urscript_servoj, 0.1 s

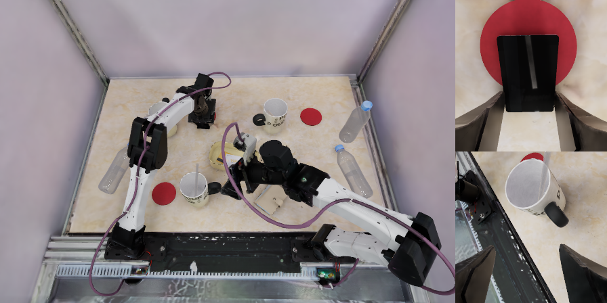R joints 50 61 46 -14 -21 19, 158 -9 208, 24 85 -47, 75 -47 -46, 69. L joints -22 141 120 -45 -7 -16, 505 109 17, 40 -4 -92, -9 -100 0, 53. Camera -150 -35 966, 48 4 -88, 2 -100 -4
servoj([0.8734, 1.0714, 0.7944, -0.2525, -0.3600, 0.3277]) # right
rq_move(57) # right
servoj([-0.3918, 2.4672, 2.0899, -0.7883, -0.1209, -0.2749]) # left
rq_move(104) # left

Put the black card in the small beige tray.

rq_move(59) # right
servoj([-0.3947, 2.4629, 2.2466, -0.9803, -0.1262, -0.2761]) # left
rq_move(134) # left
